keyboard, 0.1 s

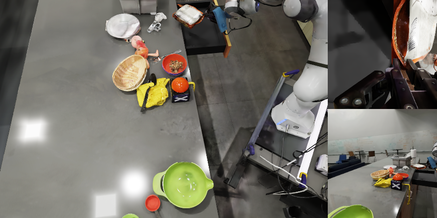R 256 956 1146, -64 59 49, -46 -81 37, 13. Camera 1033, 0 89 45, 100 0 0

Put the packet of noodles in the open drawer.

> d4 f3 w5 e4 x13
